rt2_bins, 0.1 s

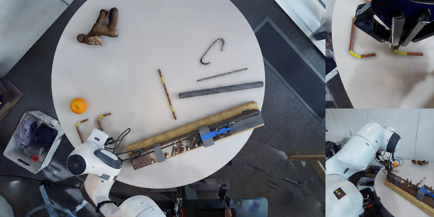R 464 517 23, -2 -1 -100, 29 -96 1, 8. Camera 757 231 1100, -13 1 -99, 1 -100 -1

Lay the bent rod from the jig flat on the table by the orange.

0 128 128 128 128 128 129 255
